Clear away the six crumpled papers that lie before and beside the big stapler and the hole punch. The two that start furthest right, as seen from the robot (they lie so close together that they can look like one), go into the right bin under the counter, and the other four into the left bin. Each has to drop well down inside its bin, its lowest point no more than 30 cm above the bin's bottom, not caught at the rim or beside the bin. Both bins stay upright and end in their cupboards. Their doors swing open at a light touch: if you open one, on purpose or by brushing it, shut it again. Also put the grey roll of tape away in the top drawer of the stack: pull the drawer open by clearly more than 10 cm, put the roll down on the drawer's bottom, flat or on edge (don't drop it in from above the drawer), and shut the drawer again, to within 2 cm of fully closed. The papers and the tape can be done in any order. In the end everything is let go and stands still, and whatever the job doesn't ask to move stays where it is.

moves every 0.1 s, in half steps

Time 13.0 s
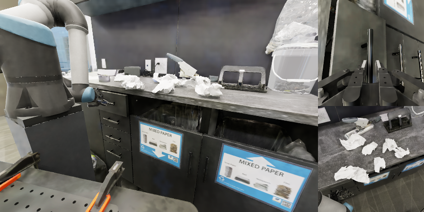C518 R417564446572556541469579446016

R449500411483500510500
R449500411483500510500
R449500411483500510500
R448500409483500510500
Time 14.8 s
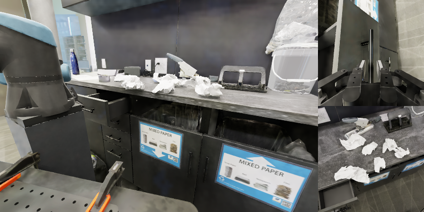C518 R394558413565571527461562432022

R447468460465486514500
R448480453451482522500
R449472459445484529500
R448456468449488532500
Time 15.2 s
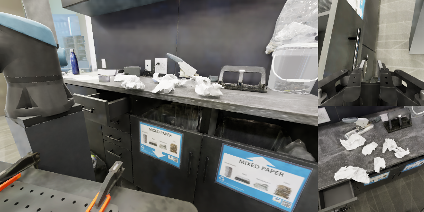C518 R384553405552585509461533414022

R458432504466504531500
R469420529477516532500
R492414576498540525500
R507416602509552520500
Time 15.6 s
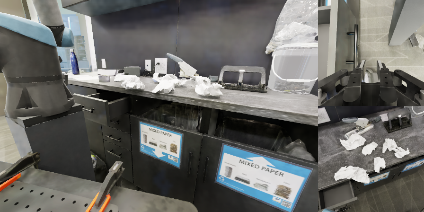C518 R380539411535593493445514418022

R526426626518566511500
R535434631519568509500
R544444636519570509500
R548450636519570509500
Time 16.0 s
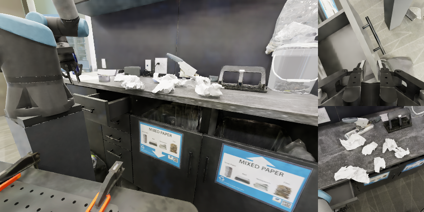C518 R386527435525596491415517450022

R552454635519570509500
R554456634517570508500
R555456633516570510500
R558458634516572512500
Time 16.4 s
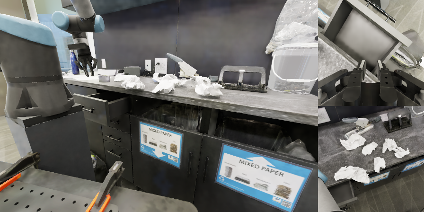C518 R395519460515599493401515494022

R558460630516570512500
R557462626515570513500
R548468608510560513500
R542472593510552513500
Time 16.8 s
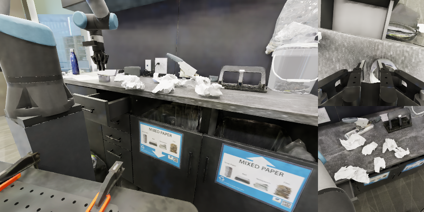C518 R404512481505600497407505536022

R531482565506536508500
R524486548505528506500
R513494525502514504500
R508498512501506502500
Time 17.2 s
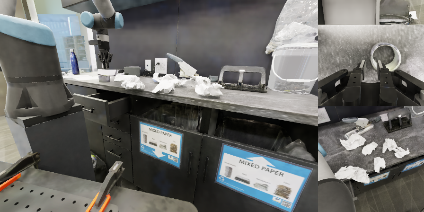C518 R408510489500600500413500550022

R503502503
hold
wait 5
R502524499500500500514
R503548501500500500514
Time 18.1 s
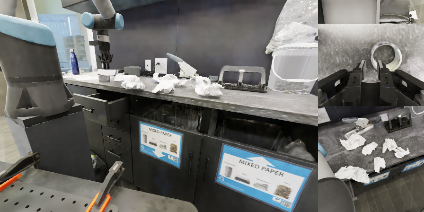C518 R408512490500600500413500550028

R503572501500500500513
R500578500
R499572498
R501560497
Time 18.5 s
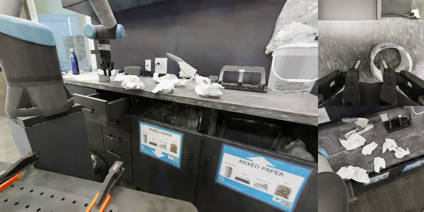C518 R408524490500600500413500550036

R500548496
R500544496
R498528496
R498514496
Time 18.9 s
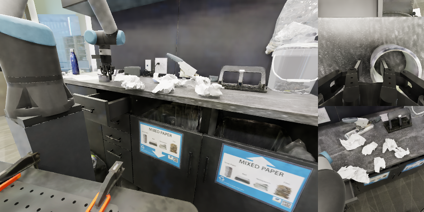C518 R408531490500600500413500550036

R498504496
R498504496
hold
hold
hold
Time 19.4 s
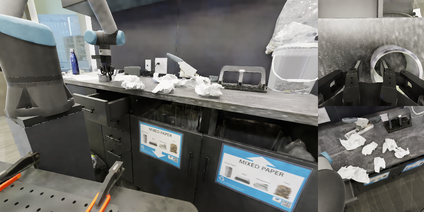C518 R408531490500600500413500550036

R499500498500500500464
R499500498500500500464
R500500500500500500466
R500498500500500500480
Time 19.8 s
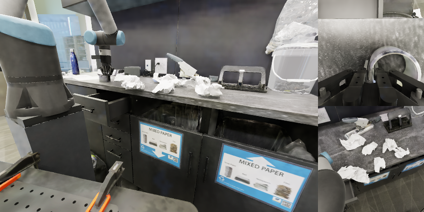C518 R408532490500600500413501550009

R500498500500500500491
R500498500500500500491
R501498502500500500491
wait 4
R500480500
R498460501
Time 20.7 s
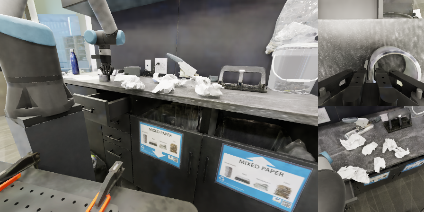C518 R408530489500600499413501550009

R498450501
R499452503
R500472500
R501486502
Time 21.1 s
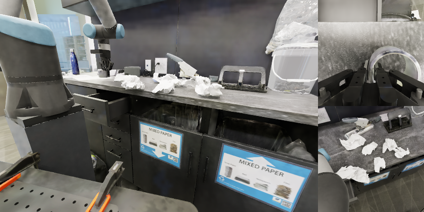C518 R408523489500600499413501550009

hold
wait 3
R500496480
R501494458
R502492416
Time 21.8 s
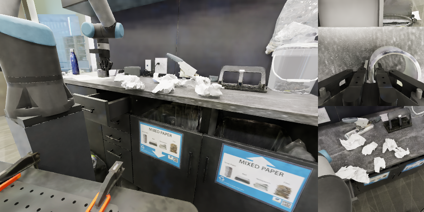C518 R408523484500600499413501550009

R501492390
R502490368
R502490363
R504500373
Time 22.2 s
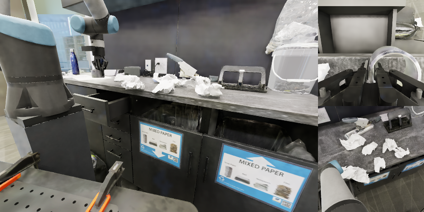C518 R408521461500600499413501550009

R505510388
R509542417
R513564437
R519594463
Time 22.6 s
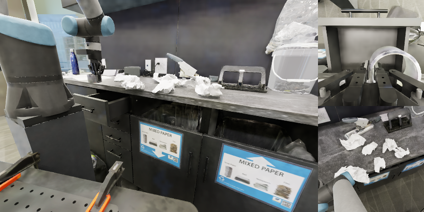C518 R410529447500600500413500550009

R520604476
R516610486
R510606489
R505602491
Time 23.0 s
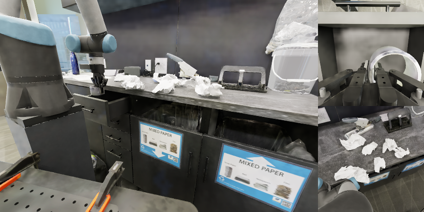C518 R413547445500600500413500550009

R501598493
R499592494
R499588494
R499570494
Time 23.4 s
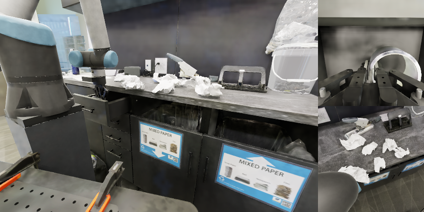C518 R413563445500600500413500550009

R500552496
R501534497
R501530497
R502518499
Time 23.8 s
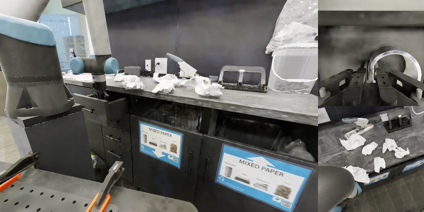C518 R413570444500600500413500550009

R502508499
hold
hold
hold
R499502498500500500525
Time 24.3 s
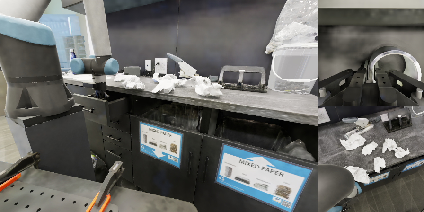C518 R413570444500600500413500550009

R499502498500500500525
R499502498500500500525
R499500498500500500515
hold
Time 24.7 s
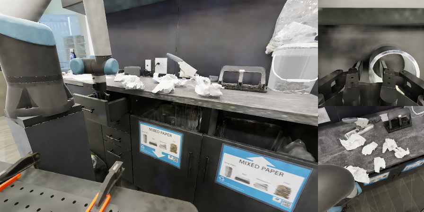C518 R413570444500600500413500550034

hold
R500478500
R500458500
R500414500
